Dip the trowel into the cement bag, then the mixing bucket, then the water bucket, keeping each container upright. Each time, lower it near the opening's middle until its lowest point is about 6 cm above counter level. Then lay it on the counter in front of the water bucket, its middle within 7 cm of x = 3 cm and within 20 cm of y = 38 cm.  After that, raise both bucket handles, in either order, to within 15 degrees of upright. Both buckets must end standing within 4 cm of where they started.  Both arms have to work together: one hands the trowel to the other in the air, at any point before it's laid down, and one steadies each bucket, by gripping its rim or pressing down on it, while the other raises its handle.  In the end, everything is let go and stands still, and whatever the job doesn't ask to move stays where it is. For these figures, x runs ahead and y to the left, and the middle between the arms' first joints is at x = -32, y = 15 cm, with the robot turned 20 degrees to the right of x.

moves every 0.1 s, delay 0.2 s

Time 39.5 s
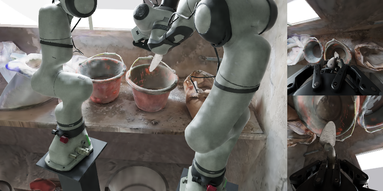C534 R520620549523565573411483543023e560545404 L523601549478595520596524490062e440550472

L499500502500500500460
L500500500500500500460
L500500500500500500469
L499500500500500500472
L499500500500500500472
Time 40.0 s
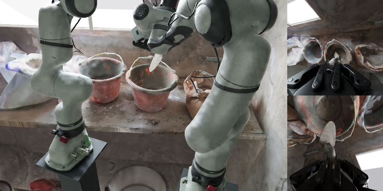C534 R520620549523565573411484543023e560545404 L523601550478595520596524490029e440550472

R500500500500500501531 L499500500500500500472
R500500500500500501531
R500499500500500500531
R499501498500500500522
R497496492500500500514
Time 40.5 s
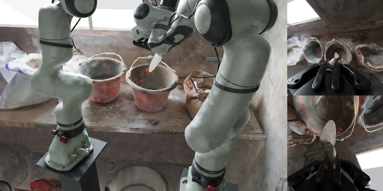C534 R520620550523565573411483543040e561545403 L522602550478595520596524490029e440550472

R496490487500500500505 L500499501
R494482478 L494499503499501501490
R493479474 L487498504
R494482474 L477497507499502502490
R497486477499501501500 L471495507499503502490
